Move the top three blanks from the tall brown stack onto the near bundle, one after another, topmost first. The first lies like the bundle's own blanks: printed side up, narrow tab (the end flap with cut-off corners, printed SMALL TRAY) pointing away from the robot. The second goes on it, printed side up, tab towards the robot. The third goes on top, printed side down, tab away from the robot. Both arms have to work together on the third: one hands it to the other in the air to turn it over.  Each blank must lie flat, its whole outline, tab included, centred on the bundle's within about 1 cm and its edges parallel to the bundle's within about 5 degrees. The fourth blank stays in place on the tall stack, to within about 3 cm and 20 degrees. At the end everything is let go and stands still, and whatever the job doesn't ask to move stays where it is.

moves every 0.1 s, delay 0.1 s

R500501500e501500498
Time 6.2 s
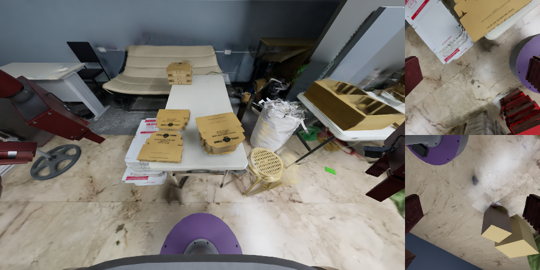C551 R609576266502595468577519561092e678530241 L406575308501597525579514440092e341564281 E500551

R499504503501504502500e503502493
R499509505502507504500e506505485
R498514507504510505500e508507479
R498518509505514506500e509509473
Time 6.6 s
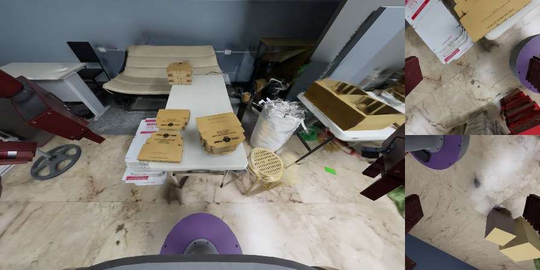C551 R608578267497595470580521557092e679531237 L406575308501597525579514440092e341564281 E500551

R498522512505516508500e510512467
R497525515506518510500e511517463
R497527518507520512500e510522459
R497530521508521513500e509526456
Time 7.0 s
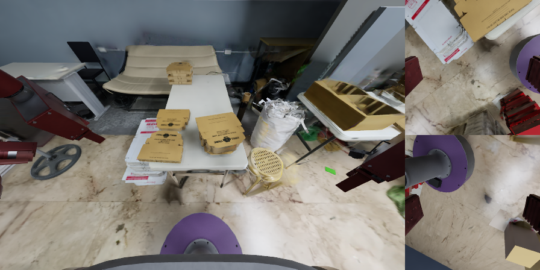C551 R606588272479596480588527538092e683537224 L406575308501597525579514440092e341564281 E500551

R495532525509522514500e507531456
R494532527509523515500e504537456
R493532529509523517500e501542457
R490533530509522518500e497545459
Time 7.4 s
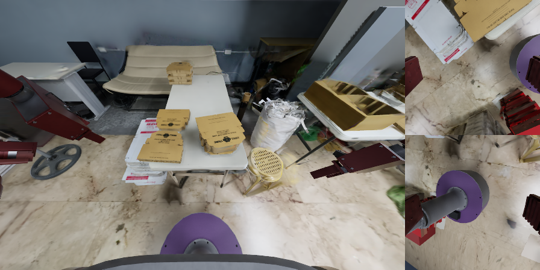C551 R603601282456590503589543514092e686551206 L406575308501597525579514440092e341564281 E500551

R486532531508522519500e494551464
R481527536510521520500e491557470
R476525535510519520500e486558475
R471521532509517521500e483558480
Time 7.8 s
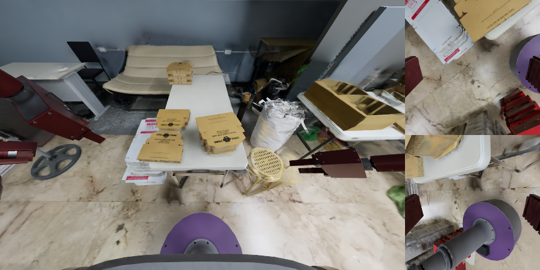C551 R596614295438573530575566495092e683571193 L406575308501597525579514440092e341564281 E500551

R464516531508516521500e480558487
R459512529508514521500e478557493
R455505527508512521500e476555499
R453500524507510520500e475552504
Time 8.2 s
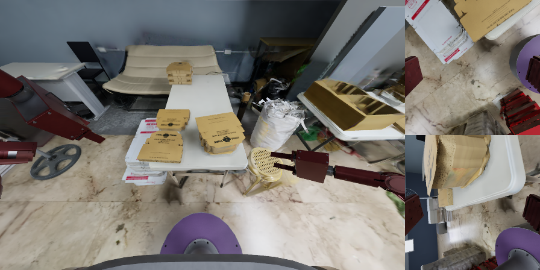C551 R580621307428547552549587489092e675594188 L406575308501597525579514440092e341564281 E500551

R451495521507508519500e475548509
R451491517506507518500e475543511
R453488513505506516500e476538513
R456485509505504515500e477533514
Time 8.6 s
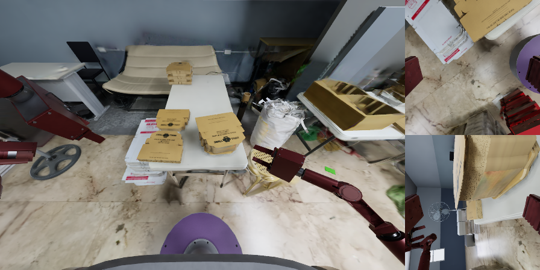C551 R559618315426522563523597493092e665613191 L406575308501597525579514440092e341564281 E500551

R460485506505502513500e479528514
R466486504504502511500e482523513
R473487502503502508500e486517511
R481491501502501506500e489512508
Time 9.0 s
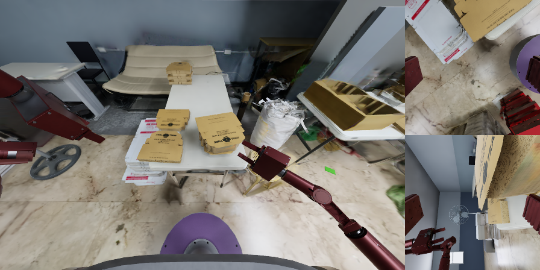C551 R543612317425505566505600498092e658624196 L406575308501597525579514440092e341564281 E500551

R490495501501500503500e493507505
R497499502e497503502
R500500502
hold
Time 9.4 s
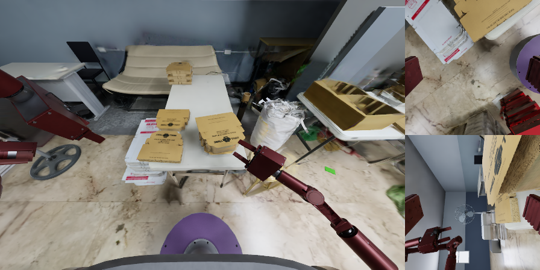C551 R539610316425501566500600499092e655626199 L406575308501597525579514440092e341564281 E500551

R501501502
R501501502
R502501502
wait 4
R498505503501501500460
R496509506501501500460
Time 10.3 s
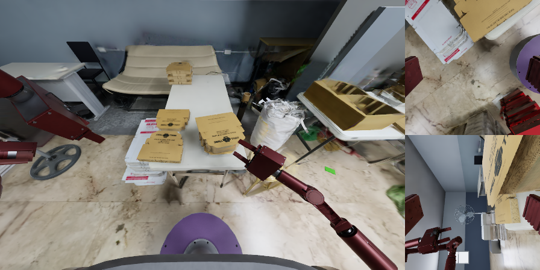C551 R539610317425500567501600500082e655627199 L406575308501597525579514440092e341564281 E500551

R495511507500501501460
R495511507500501501471
R495511507499501501482
R495511507499501500491
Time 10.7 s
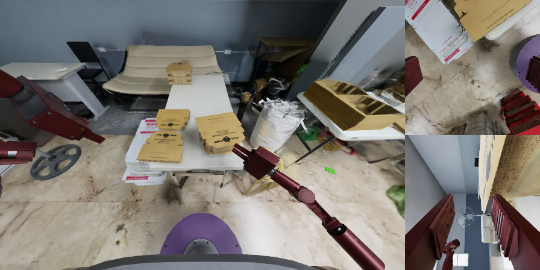C551 R537615320426500568500600501030e651630199 L406575308501597525579514440092e341564281 E500551

R495511507e485511498
R497507505e486509496
R495503506
R491502508
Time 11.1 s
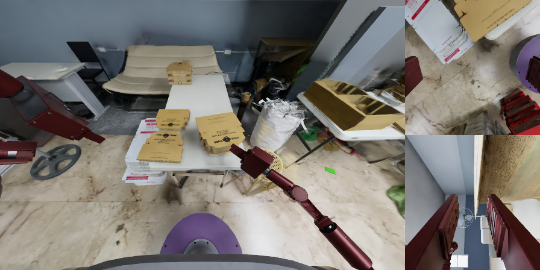C551 R535618322427500568500600500025e646634200 L406575308501597525579514440092e341564281 E500551

R489501510
R494500506
R498500502501500500476
R500500500500500501476
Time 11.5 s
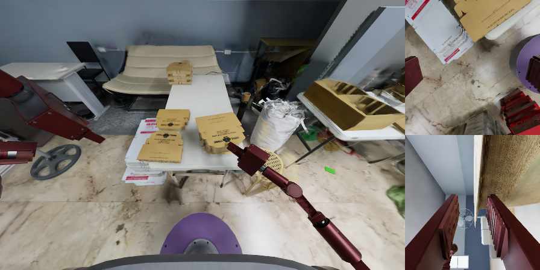C551 R532619325427500568500600501015e643636203 L406575308501597525579514440092e341564281 E500551

R500500500500500501495
hold
hold
hold
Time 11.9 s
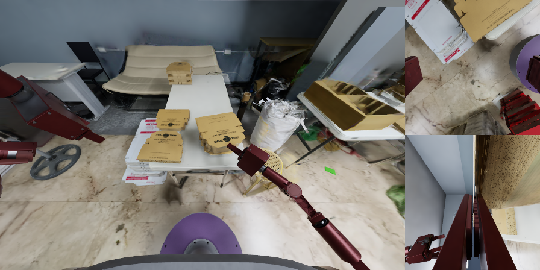C551 R532619325427499568500600501001e643636203 L406575308501597525579514440092e341564281 E500551

R500496500
R500492500
R500489500
R500487500
